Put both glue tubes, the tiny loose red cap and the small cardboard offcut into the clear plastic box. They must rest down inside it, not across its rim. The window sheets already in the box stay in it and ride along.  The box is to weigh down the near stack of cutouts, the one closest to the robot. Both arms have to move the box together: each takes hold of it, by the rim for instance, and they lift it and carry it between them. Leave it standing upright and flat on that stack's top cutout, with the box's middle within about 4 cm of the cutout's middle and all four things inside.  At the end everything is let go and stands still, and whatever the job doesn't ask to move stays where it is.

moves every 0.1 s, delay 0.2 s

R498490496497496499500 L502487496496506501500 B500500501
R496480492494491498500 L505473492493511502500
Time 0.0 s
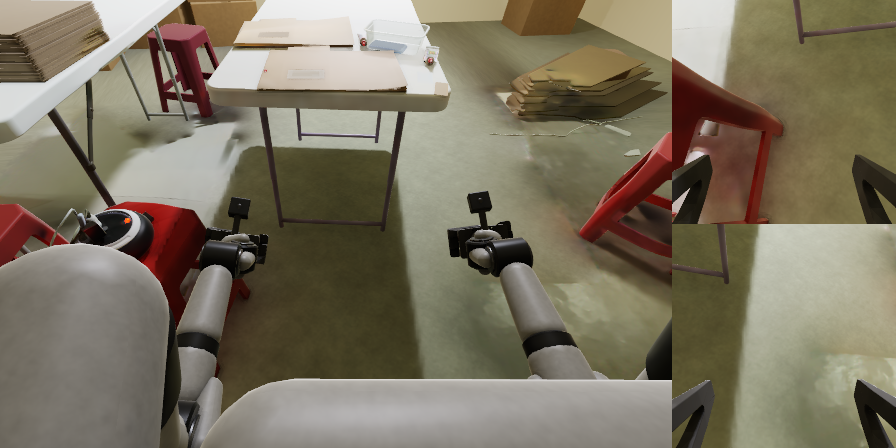C546 R587654387516563576598478498089e574604268 L444659386489568573598519497089e452604269

R495470491493487497500 L506460490492516504500
R495471489491486497500 L508459489490517504500
R495469489491486496495 L506458488489518504493
R495467490491486496495 L505457488490518505493
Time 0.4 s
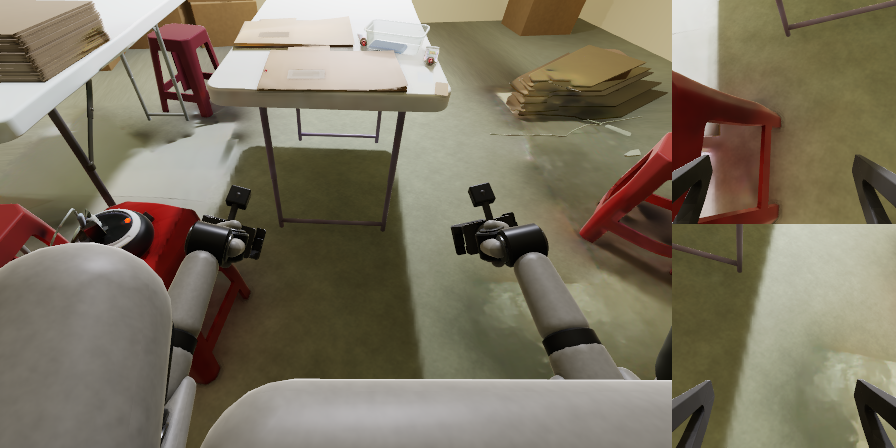C546 R585646383507571570596477514089e582601267 L446647382499575566595521478089e442599269

R494468489491486496500 L505457488490518505500
R495469489491487496500 L506459487489517505500
R495468489491486496500 L504457487490517505495
R495468489491486496500 L504455488490517505495
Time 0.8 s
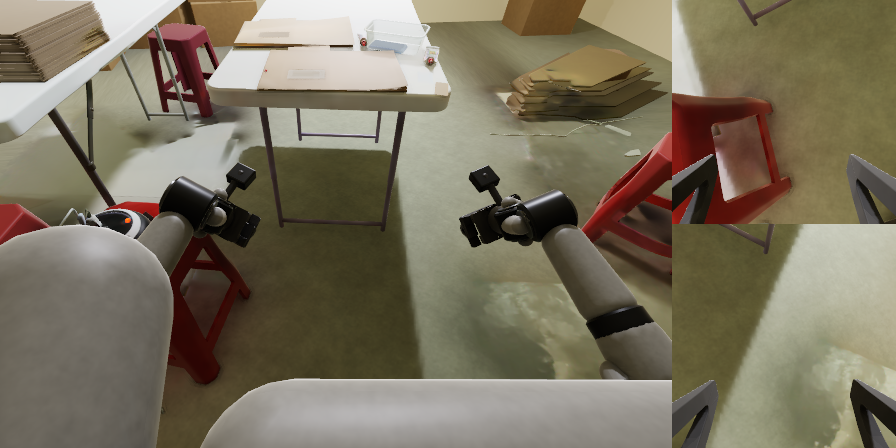C546 R583634379498579561591476535084e594592268 L449631377509585553585521452082e427585272

R497467488491486496493 L504457487490517505500
R496467488491487496493 L505458488491518504500
R497467488491487496500 L507460489492518504500
R496467489491486496500 L508462490493518504500
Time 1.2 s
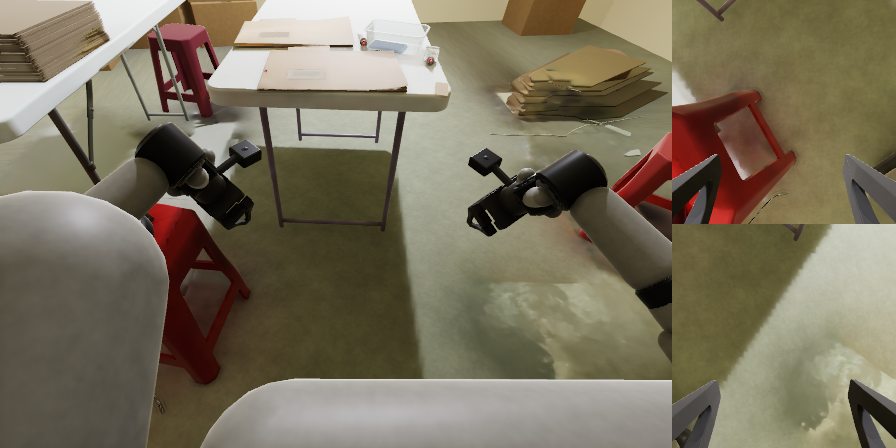C546 R580622374490587549581479554077e605577272 L451615372515592537570517430077e417565277

R498467489492486496500 L510463492495519504493
R498468489493486496500 L510464493496519505493
R498470489494485496494 L512468493496519505500
R498471489495485497494 L514470493497520504500
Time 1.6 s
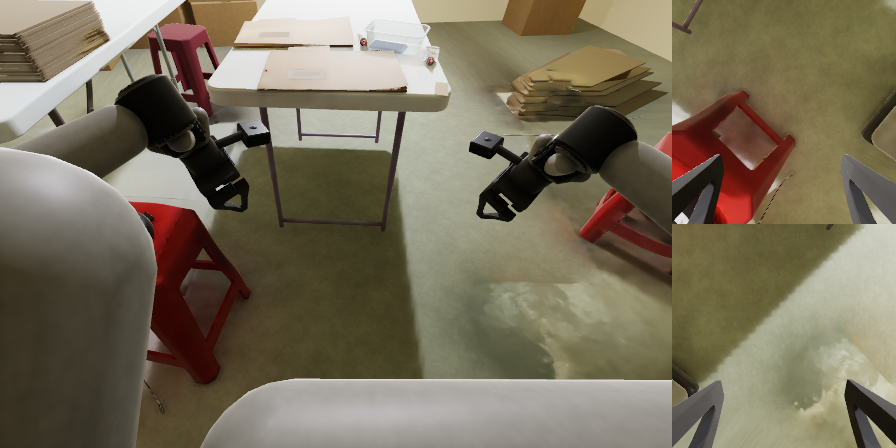C546 R578610369485592536568483571077e611560275 L456602367519595524548512413070e414547279

R500472490496485496500 L513472494498519504500
R501474490497485496500 L514475494498519504500
R500476489497484496500 L517477494498520504494
R502477490498484496500 L517479494499520504494
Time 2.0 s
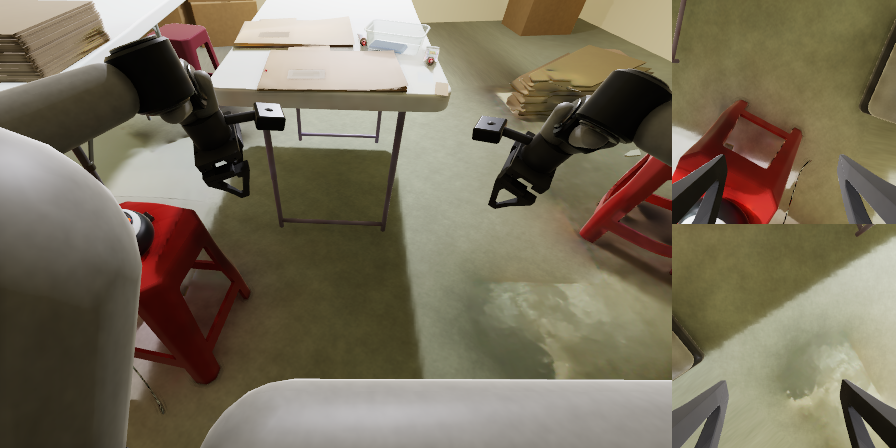C546 R576600365481595525550488585071e615545274 L463591364520597515521510403070e414537279

R501479490498484496495 L519481495500520503500
R501481489498484496495 L520483495500520503500
R501482489498484496500 L521484495500520503500
R502483489499484496500 L522485495500520503500e507488506
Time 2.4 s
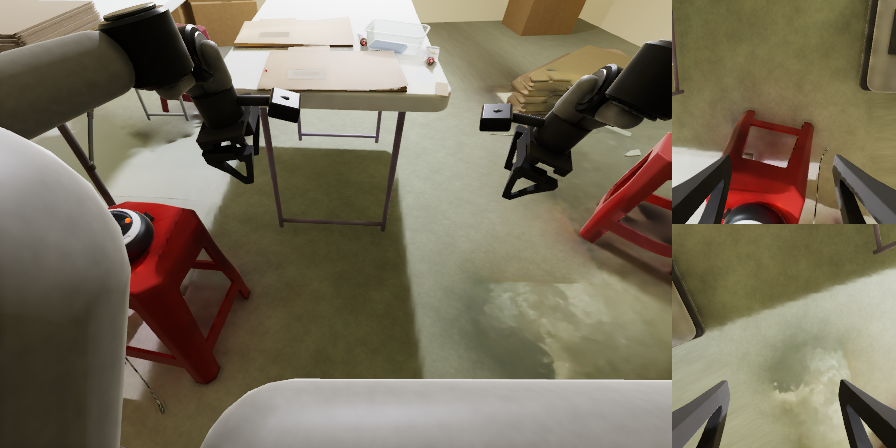C546 R575591361480596518529489595066e616536271 L469583362519598509494510401064e415533280

R502484489500484496500 L523487496501520502500e507487507
R502484489500485496500 L523485497501520502500
R502483490500485496500 L524485497502521502494
R502484491500484496500 L525489496502521502494
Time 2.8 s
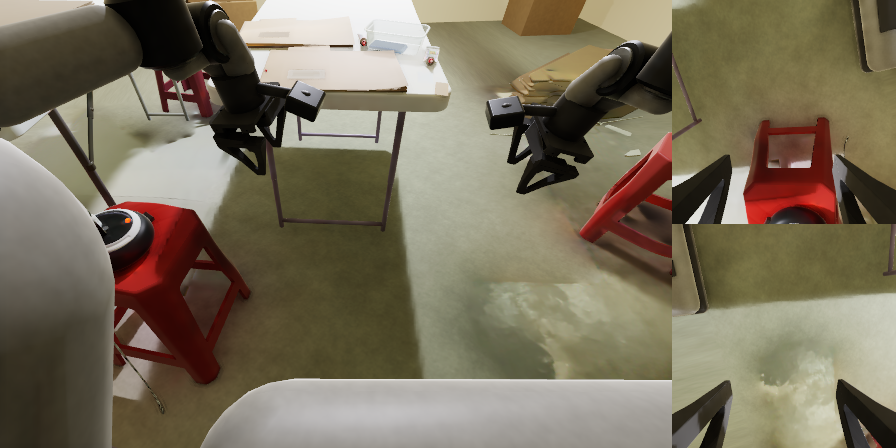C546 R575585357480597512507489599066e617530267 L478577361518598505466511407064e417530283

R502485491501484497493 L524490498502520501500e509492510
R503485491501484497493e499483490 L524489499502520501500e511490510
R503486490501484497500 L525488498503520501500
R502486490501485497500 L527489497503520500500
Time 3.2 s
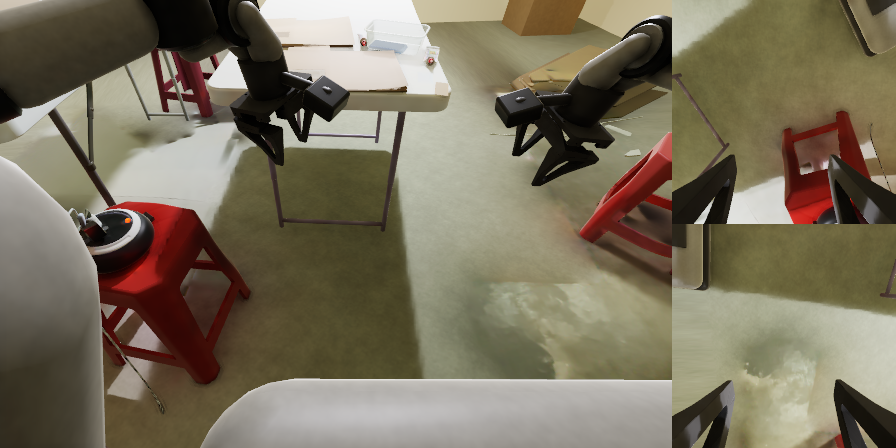C546 R575578353482598509482487598059e617525264 L486574359517598503441512420058e420529286

R503487490501485497500 L526492497502520501500
R503486490501485498500 L524491500502520501500e515491513
R504487491501485498500 L525490500503520501500e517486513
R504488492501485498500 L526488498503520500500
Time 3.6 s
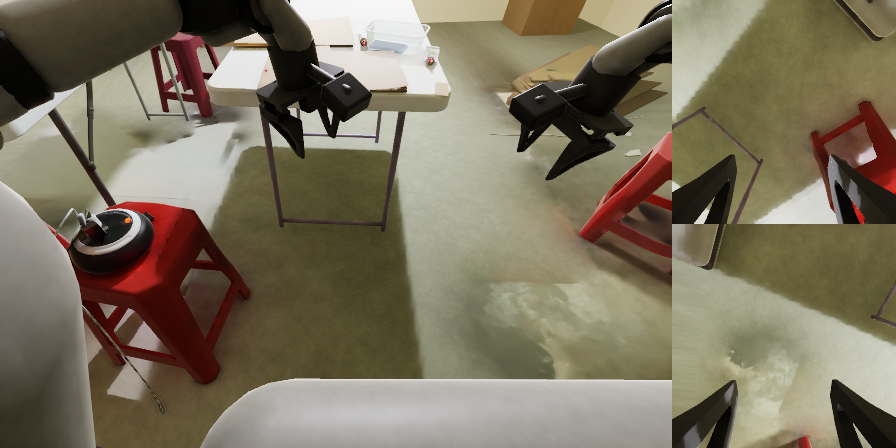C546 R575573349483598507460487590059e617520261 L496571358518598501421514441058e425528291

R503488491501485498493 L528489497503521500493
R503488491502485498493 L527492497502521501493e520493515
R504488492502485498500 L526490499503520500500e522488514
R504489492502485498500 L527488498503520500500
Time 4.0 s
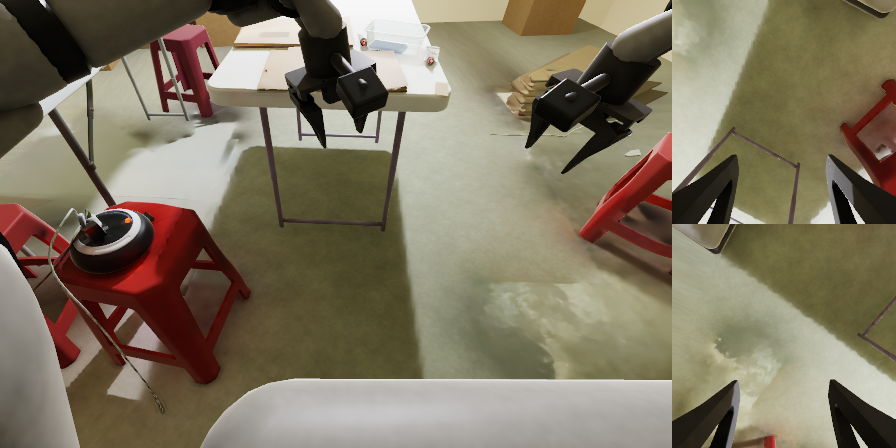C546 R575568346484599506440486579051e617518259 L506567358518598499408516466051e431526296

R503489492502485498500 L529489497503521500500
R503489491502485498500 L527492496502521501500
R503489492502485499500 L527490497503521500500e529488512
R503490492502485499500 L525491498503519500500e530483510
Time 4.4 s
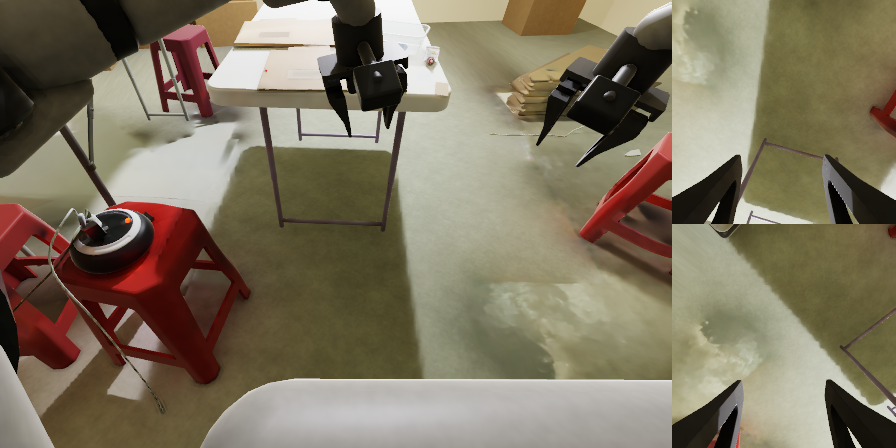C546 R576564343485599506423485563051e617516258 L515563357517598498402517494051e440523302

R502494495501491499500 L518492498502512501500
R502495496500493499500 L517493497502511501500
R502495496501492499500 L513496498502511501500
R501494497501492500500 L514495499501510500500e521485502
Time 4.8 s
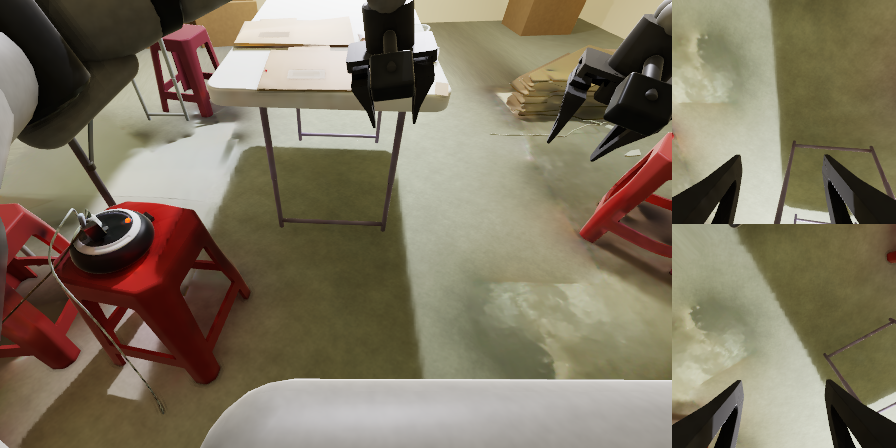C546 R577561340486599505414485550051e617516258 L522561356517599497402517514051e449520305

R500495497501494500500 L512495499501508500500e521480500
R501497498500497500500e497495500 L508495499502505501500
R500497498500497500494 L509495498501506501495
R501496500502496499494 L509498498501506501495
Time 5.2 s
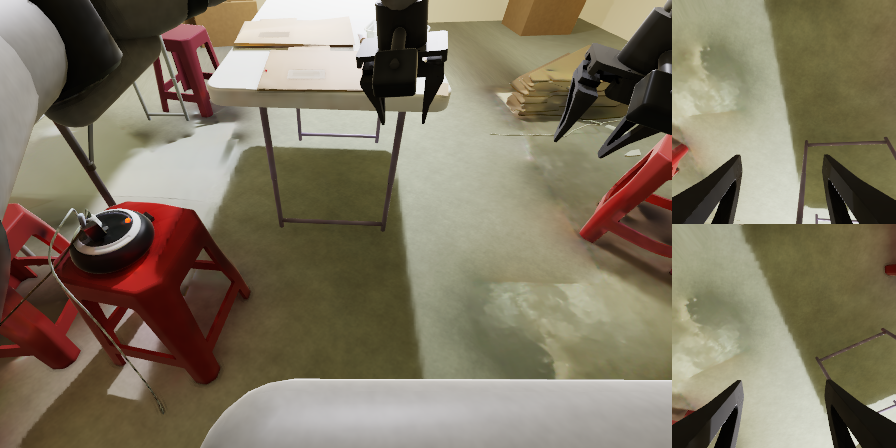C546 R577560339485599505410485542051e617515258 L526559356517599498405517525051e455517306

R500495500502495499500 L508499499501506501500e518487499
R502497498501495499500 L509497499501507500500e520483497
R502498499501497499500 L507495500501505501500
L507496498
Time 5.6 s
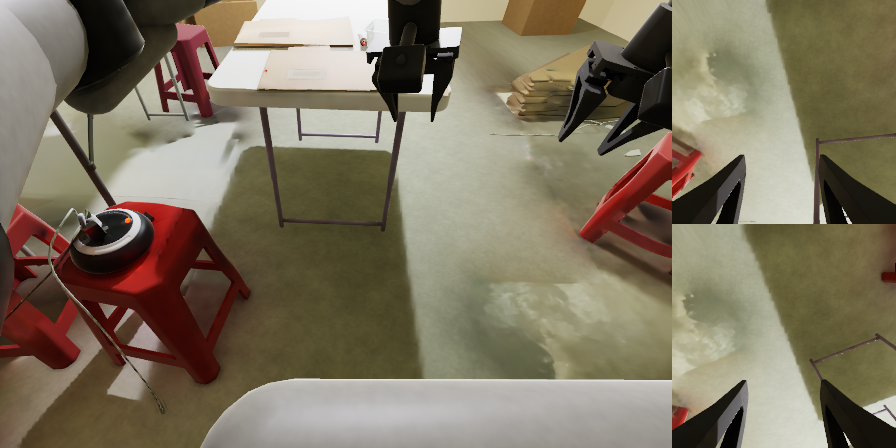C546 R577559338486599505408485536045e616515258 L528559356516599497407516532046e459514306

L503500498
hold
hold
B505500501
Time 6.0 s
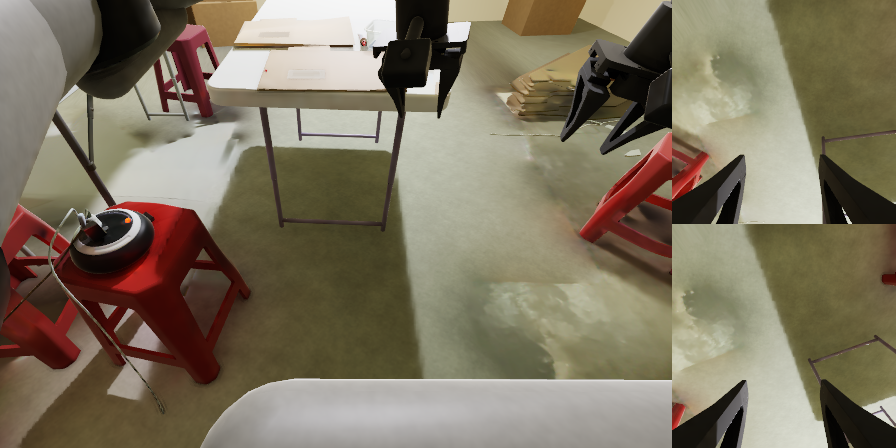C546 R577558338486599506407485535045e616515259 L530558355517598496408517534046e462512306

B510500500
B515501500
B518501501
B519501500
B519501500
B519501500
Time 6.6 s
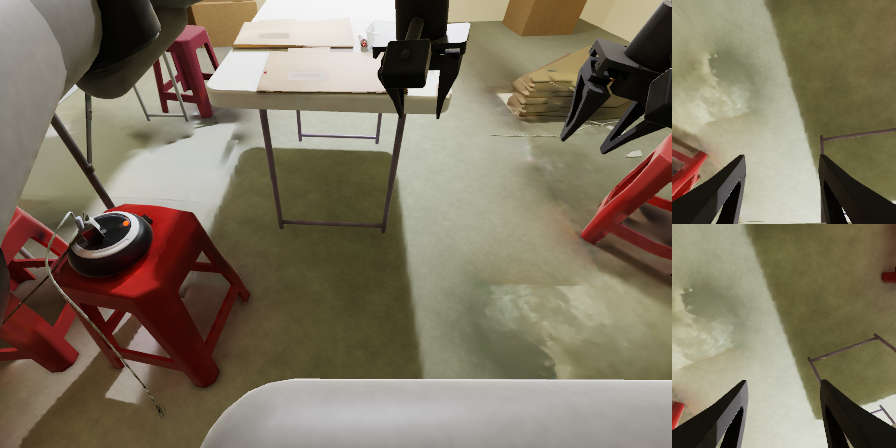C548 R577558337486599505407485533045e618515258 L530558353517599497407517532046e463513302

B519502500
B520502500
B520502500
B520502500
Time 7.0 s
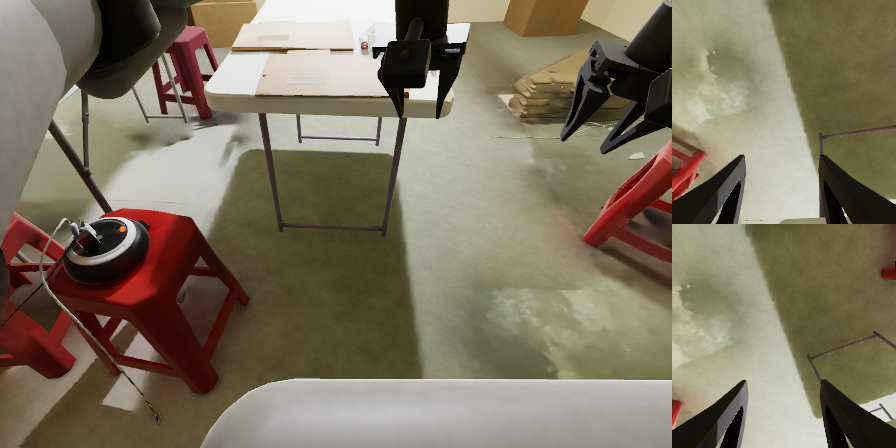C546 R576551340486599505407485532045e617508261 L529551356516599497407517532046e462505305

B520502500
B519502500
B519502500
B519502500
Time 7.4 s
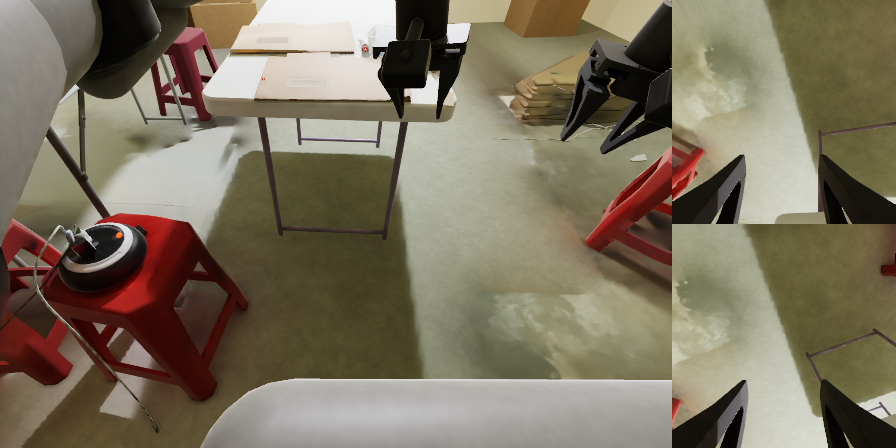C546 R577556339486599505407485533045e617513260 L530556356516599497407517533046e463510305

B520502500
B520502500
B520503500
B520503500
